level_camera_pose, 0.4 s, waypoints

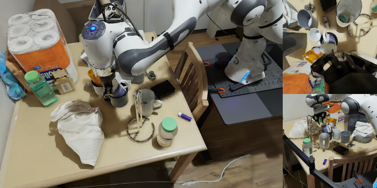R -144 636 496, -2 99 16, 14 17 -98, 32. Camera 802, -1 81 59, 100 1 0
R464659374498599516514517402032

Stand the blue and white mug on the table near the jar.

R464669375497599517514517402032
